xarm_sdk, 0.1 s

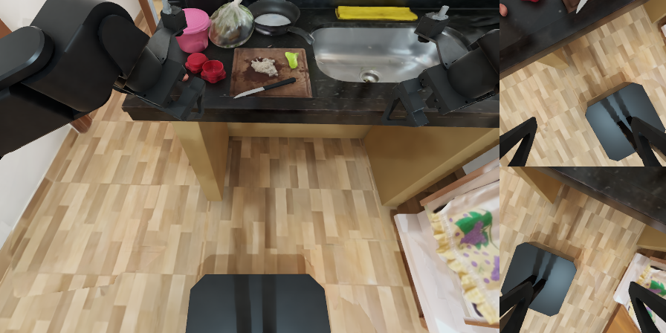R 495 -254 191, 30 13 -95, 40 -92 0, 99. L 517 160 193, 33 -18 -93, -48 -88 -1, 99. Base. Camera 217 26 479, 50 1 -86, 0 -100 -1
right.set_servo_cartesian([495.5, -254.0, 191.1, -179.9, -18.9, 23.3])
right.set_gripper_position(845)
left.set_servo_cartesian([517.4, 160.3, 192.6, -179.5, -22.2, -29.0])
left.set_gripper_position(844)
base.move(0.0, 0.0, 0.0)

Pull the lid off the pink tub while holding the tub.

right.set_servo_cartesian([495.4, -254.0, 191.0, -179.8, -18.8, 23.3])
left.set_servo_cartesian([517.6, 160.1, 192.5, -179.5, -22.3, -29.0])
base.move(8.8, 4.5, 0.0)
